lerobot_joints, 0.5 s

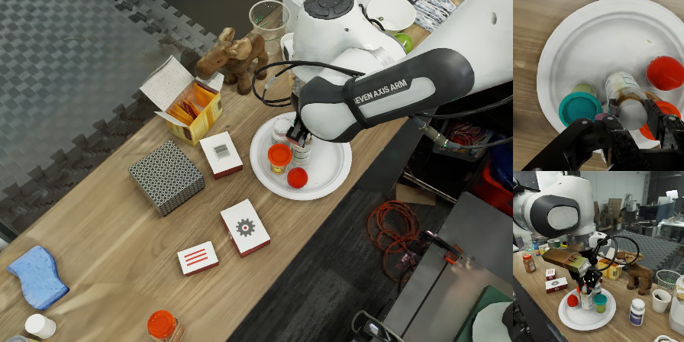R joints -20 13 14 -131 -6 143 -13, 532 -52 95, 0 0 -100, -17 98 0, 27. Camera 281 404 898, 30 -36 -88, -77 -64 0
{"j1.pos": -19.5, "j2.pos": 13.1, "j3.pos": 13.5, "j4.pos": -130.6, "j5.pos": -6.0, "j6.pos": 142.7, "j7.pos": -12.5, "grip.pos": 33}

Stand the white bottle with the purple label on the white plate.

{"j1.pos": -19.4, "j2.pos": 13.3, "j3.pos": 13.5, "j4.pos": -130.0, "j5.pos": -6.0, "j6.pos": 141.7, "j7.pos": -12.5, "grip.pos": 73}
